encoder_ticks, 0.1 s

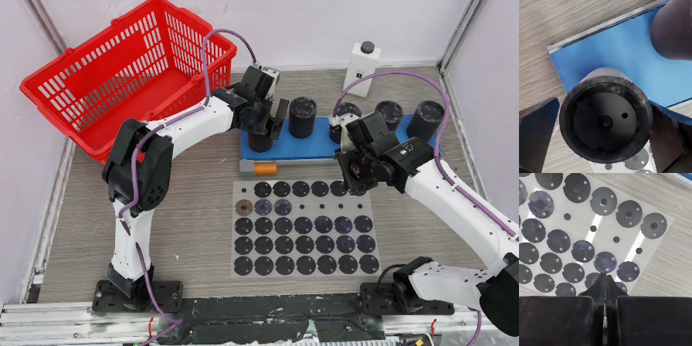R joints 31 66 56 -49 1 5, 222 -173 157, 45 24 -86, 44 -90 -2, 0. L joints -35 116 90 -26 -10 -12, 425 33 102, 59 -21 -78, -34 -94 -1, 87. Camera -201 4 945, 50 3 -87, 1 -100 -2
2398,2800,2680,1489,2063,2107,0,1651,3370,3076,1747,1933,1917,87

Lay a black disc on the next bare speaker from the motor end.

2401,2883,2613,1769,1946,1923,24,1648,3352,3099,1705,1939,1920,87
